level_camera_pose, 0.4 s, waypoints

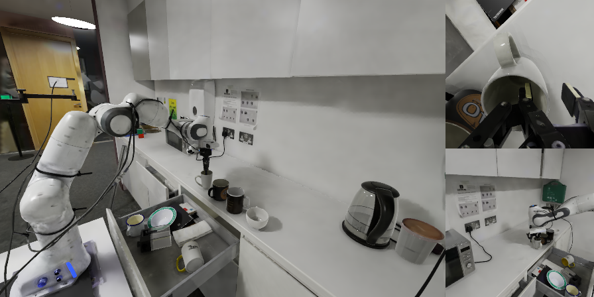R -81 488 1003, 4 100 -8, -3 8 100, 41. Camera 571, 1 31 95, 100 -4 0
R480622501504600492497508600041

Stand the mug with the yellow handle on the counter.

R480605501504600492497508600040
